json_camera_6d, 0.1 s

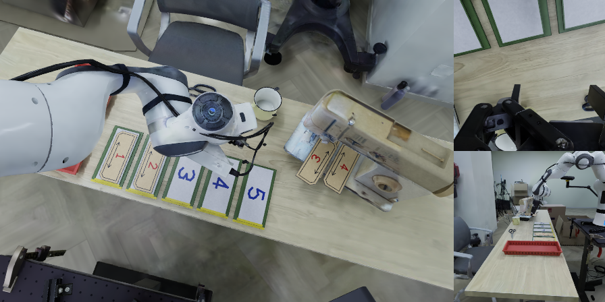R -12 -47 825, 4 7 100, -88 -47 6, 80. Camera 910, 6 -33 -94
{"arm": {"position": [-0.012, -0.047, 0.825], "rotation": [-0.477, 0.878, -0.044, -0.878, -0.474, 0.065], "gripper": 0.080}}

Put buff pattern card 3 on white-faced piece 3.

{"arm": {"position": [0.099, -0.016, 0.807], "rotation": [-0.511, 0.859, -0.036, -0.857, -0.507, 0.091], "gripper": 0.080}}
